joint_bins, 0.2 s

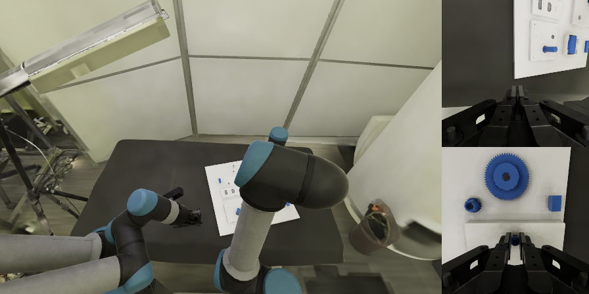R joints -202 -70 115 -135 -90 -34, 538 -318 47, 1 0 -100, 21 -98 0, 11. L joints -244 -122 156 -156 -97 -78, 232 18 153, 12 -52 -85, 19 -83 53, 1. Camera -89 -55 959, 66 -2 -75, -1 -100 2

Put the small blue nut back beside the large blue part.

128 128 128 128 128 128 0 128 128 128 128 128 128 0
